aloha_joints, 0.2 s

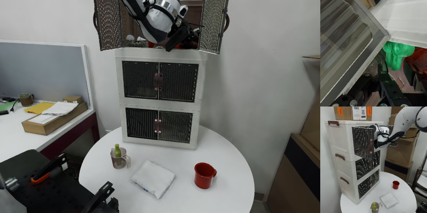R joints -6 34 4 -82 -77 146 51, 856 -108 589, 67 -56 -50, 23 78 -58, 32. Camera 24 -371 624, 79 47 -40, 51 -86 2
[-0.102, 0.594, 0.070, -1.439, -1.340, 2.553, 0.886, 0.37]

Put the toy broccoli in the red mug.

[-0.091, 0.593, 0.068, -1.441, -1.339, 2.526, 0.890, 0.37]
